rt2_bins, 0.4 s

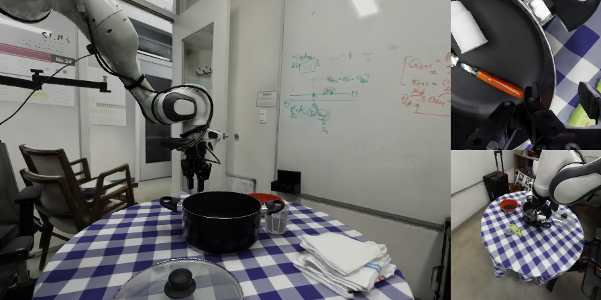R 645 150 130, 0 -1 -100, -33 94 -1, 42. Camera 360 -541 338, 50 86 -10, 87 -50 3

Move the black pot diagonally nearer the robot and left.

0 130 128 101 128 128 128 130
